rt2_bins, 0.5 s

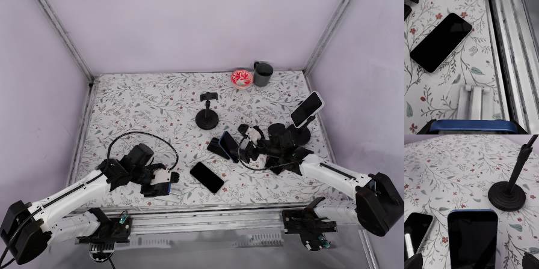R 283 -133 144, 45 74 -50, 85 -52 0, 94. L 131 149 114, -6 -62 -78, -99 12 -1, 71. Camera -107 32 971, 46 -3 -89, -4 -100 1

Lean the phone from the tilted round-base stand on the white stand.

0 128 128 128 128 128 128 1 128 128 128 128 128 128 175
